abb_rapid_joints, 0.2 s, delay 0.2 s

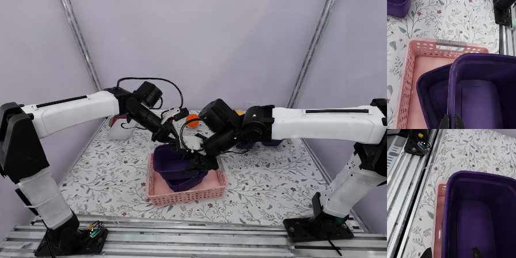R joints 67 90 77 -32 -14 -28, 127 23 213, 5 72 -69, 97 12 19, 35. L joints -40 98 86 -49 38 29, 243 54 205, -10 -71 -70, -97 -7 21, 4. Camera -225 11 638, 78 -3 -63, -5 -100 -2
T_ROB_R: MoveAbsJ [67.2,90.2,77.0,-32.4,-13.9,-28.1], vmax, fine, tool0;
T_ROB_R: g_MoveTo 34.9;
T_ROB_L: MoveAbsJ [-40.3,98.4,86.2,-48.6,37.6,29.1], vmax, fine, tool0;
T_ROB_L: g_MoveTo 4.5;

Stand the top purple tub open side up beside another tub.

T_ROB_R: MoveAbsJ [68.1,90.2,75.2,-31.7,-12.5,-26.9], vmax, fine, tool0;
T_ROB_R: g_MoveTo 35.9;
T_ROB_L: g_MoveTo 0.0;
